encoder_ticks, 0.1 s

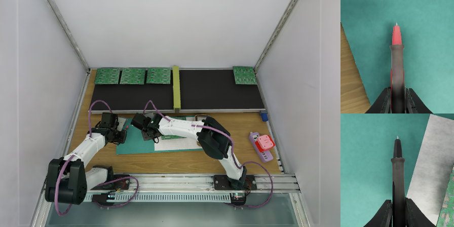R joints 65 122 95 -46 15 44, 240 107 63, 35 14 -93, 33 -94 -2, 12. L joints -5 65 27 -28 6 8, 236 266 39, 40 -15 -91, -25 -97 5, 12. Camera -164 7 950, 51 0 -86, 0 -100 0
2787,3440,3131,1523,2216,2547,12,1996,2793,2358,1731,2118,2138,12

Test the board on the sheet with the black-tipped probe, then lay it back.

2745,3353,3111,1458,2114,2590,0,1952,2795,2500,1509,2112,2052,0
